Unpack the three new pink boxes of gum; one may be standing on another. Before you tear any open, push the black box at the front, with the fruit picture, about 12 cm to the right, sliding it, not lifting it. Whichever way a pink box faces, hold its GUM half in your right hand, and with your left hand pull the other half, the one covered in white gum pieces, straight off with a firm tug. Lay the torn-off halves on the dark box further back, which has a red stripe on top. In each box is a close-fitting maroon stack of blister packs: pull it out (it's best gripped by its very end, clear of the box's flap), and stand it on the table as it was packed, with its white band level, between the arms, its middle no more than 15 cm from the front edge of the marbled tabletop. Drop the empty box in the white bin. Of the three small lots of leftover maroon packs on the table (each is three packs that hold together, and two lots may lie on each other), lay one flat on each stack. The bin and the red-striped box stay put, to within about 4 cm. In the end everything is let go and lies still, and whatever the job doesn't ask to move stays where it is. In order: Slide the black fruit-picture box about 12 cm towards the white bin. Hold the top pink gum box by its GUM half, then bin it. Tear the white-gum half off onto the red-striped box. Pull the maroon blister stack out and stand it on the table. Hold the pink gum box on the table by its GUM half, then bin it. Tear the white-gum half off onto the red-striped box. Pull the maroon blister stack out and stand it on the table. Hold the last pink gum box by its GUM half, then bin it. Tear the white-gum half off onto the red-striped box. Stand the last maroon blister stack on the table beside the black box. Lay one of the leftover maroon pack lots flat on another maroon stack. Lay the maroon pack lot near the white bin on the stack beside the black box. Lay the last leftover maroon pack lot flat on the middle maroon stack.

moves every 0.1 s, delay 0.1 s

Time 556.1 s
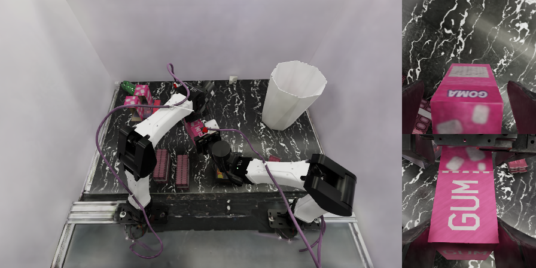C559 R494668351453515587588499547054 L481671372469581549588504548092

R500503499 L503489503505500497460
R500502499 L503488504505500497460
R502503501 L501488503505500498460
R502503501 L501488503505500498460
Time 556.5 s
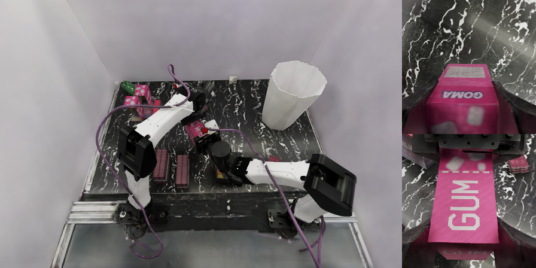C559 R494668350453515587588500548054 L481672372470581550588504548054

R502503500 L501488503505500498460
R501502500 L501488503504500498460
R508503487 L494488516504500498490
R516505475 L487488529504500498490
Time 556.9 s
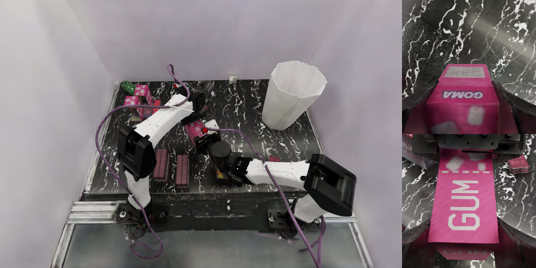C559 R494667350453515587588500548054 L481671372470581550588503548054

R524506464 L481488541503500498490
R521504465 L476487546505499500490
R516507470498501496490 L463488562509496503490
R510513480497500495490 L461493563512493505490
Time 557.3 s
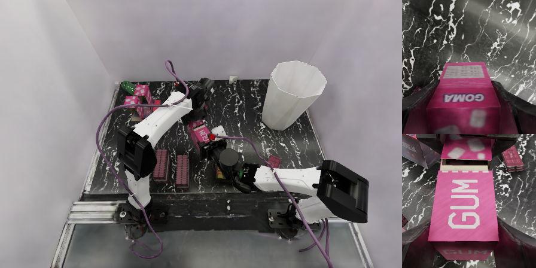C559 R499665343454510588589501546054 L484669372480587545591499542054

R508516482496500494490 L459495569512494507490
R510515485497500494490 L464498564508497506490
R509507491498501497490 L482503545502502504490
R507498496 L483505533498508503490
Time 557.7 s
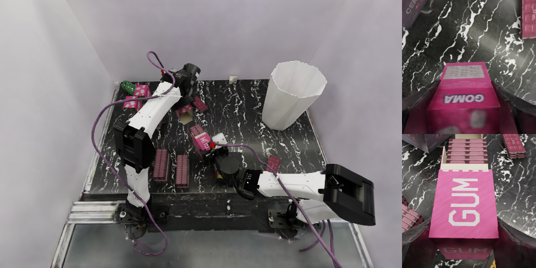C559 R501671337453517587588497548054 L471664391472579554586496550053

R503493499 L476505523496513503490
R501493500 L467500513495519502490
R501494500 L465495505496525501490
R501495500 L467491495496529500490
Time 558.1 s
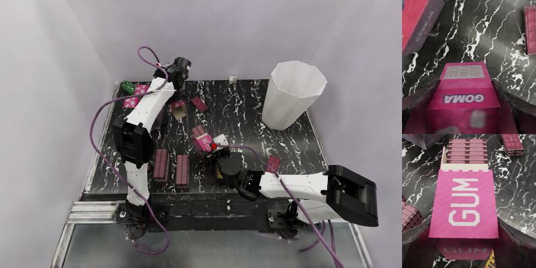C559 R502670337453516587588497548054 L460665395473580553591502542053

R500495500 L472484490498532499490
R500496500 L474479493500533498490
R499498500 L475483494499533499490
L485493498499527499490
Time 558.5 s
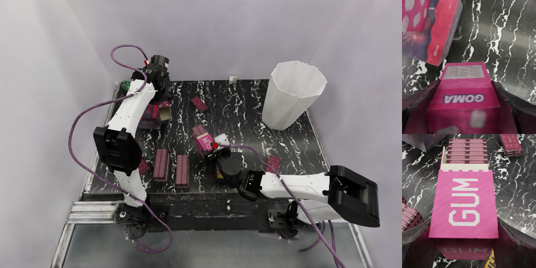C559 R502669337454516587588498547054 L448658391486581557598503521053

R499498500 L487502503498523499490
R499498500 L489508506498520498490
R499498500 L488508509499517498490
R499497500 L487508510499515498490
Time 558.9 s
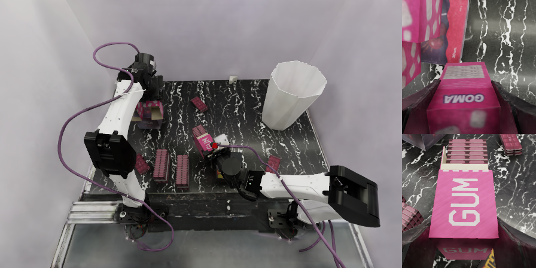C559 R502669337454516587588498547054 L441658391494582557600504506053

R499497500 L493507509499512498490
R499497500 L498508510500510497490
R499498500 L500509512500508497490
R499498500 L499511514500507497490
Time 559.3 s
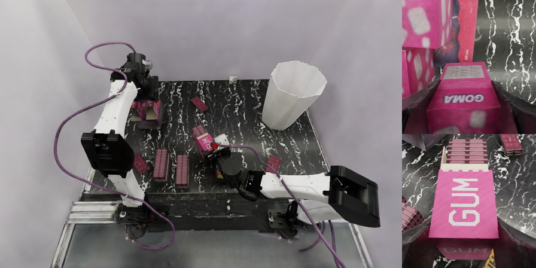C559 R502669337454516587588498547054 L438658391496582557600504501053

R499498500 L497512514499506497490
R499498500 L497513515499505497490
R499498501 L497515516499505497490
R499498501 L498514516499505497490
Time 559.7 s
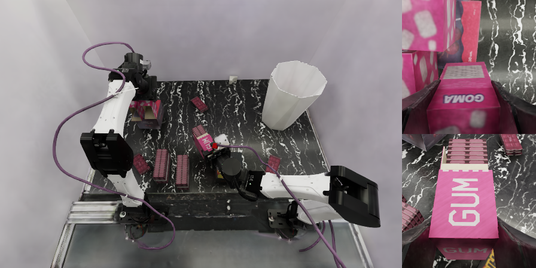C559 R502669337454516587588498547054 L436659392496582557600504500053

R499498501 L500512516500505497490
L502510514500505496490
L503509514500505496490
L503509513500505496490
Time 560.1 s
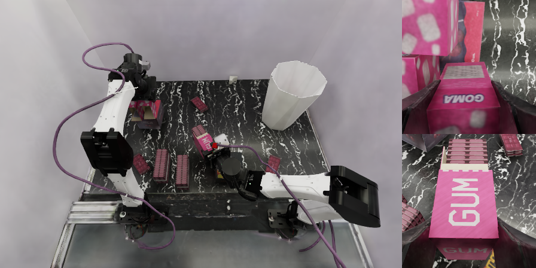C559 R502669337454516587588499547054 L435659392497582557600504500053

L503509513500505497490
L503508511500504497490
L503503508501503498490
L503498504
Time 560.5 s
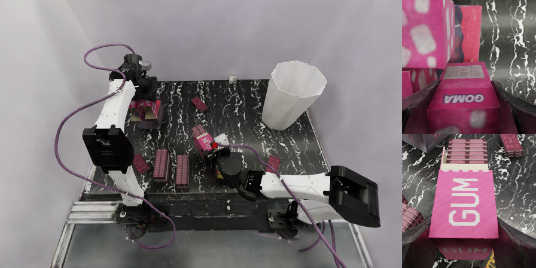C559 R502669337454516587588499547054 L436663395501583555600502496053

L501495502
L500496500
L499497499
L499498499
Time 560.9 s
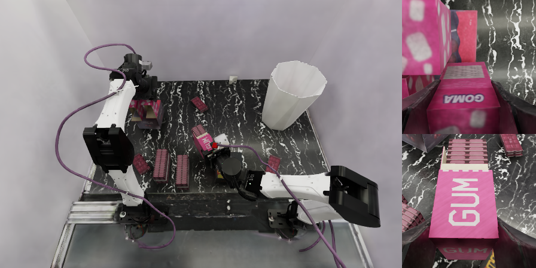C559 R502669337454516587588499547054 L436662396502582557600501495053

L499498499
L499498499
L499498499
L499498499
L499498499
L499498499
L499498499
L499498499
L499503501497499501490
L500508503493499501490
L500514504491500500490
L501528503486500500490
L501538496485500500490
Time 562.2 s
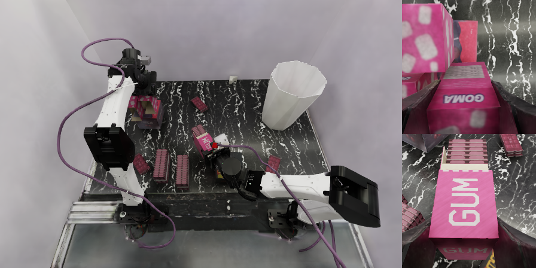C559 R502669337454516587588499547054 L436658399502581558600501495053

L501536493487500500490
L501529492491500500490
L501526492493500500490
L501529493493500500490
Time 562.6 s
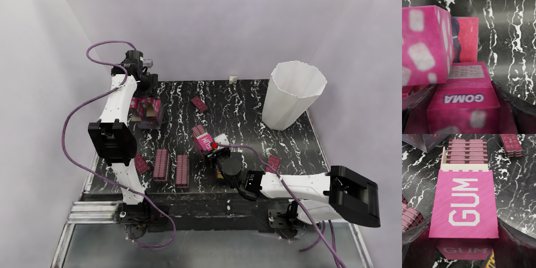C559 R502669337454516587588499547054 L436664399502585552600501495053

L501526495495500500490
L501520497496500500490
L501515498497500500490
L501512498497500500514
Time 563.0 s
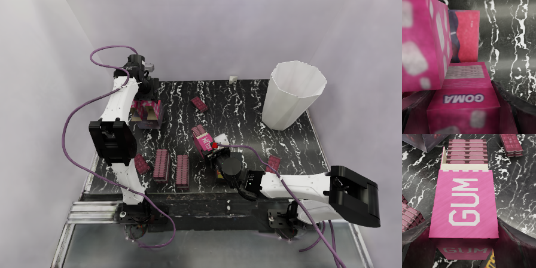C559 R502669337454516587588499547054 L436668398502587550600501495053

L501512497497500500512
L501512496497500500511
L501512496497500500500
L501511496497500500500
